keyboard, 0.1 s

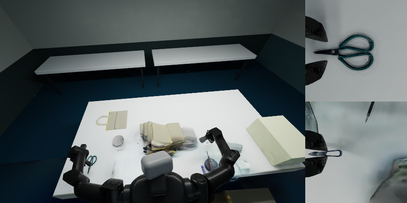R 601 1281 568, 26 96 11, -38 0 93, 11. L -694 1287 331, 0 100 -5, 100 1 2, 42. Camera 1349, -2 73 68, 100 3 0

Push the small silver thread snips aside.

R> f5 x11
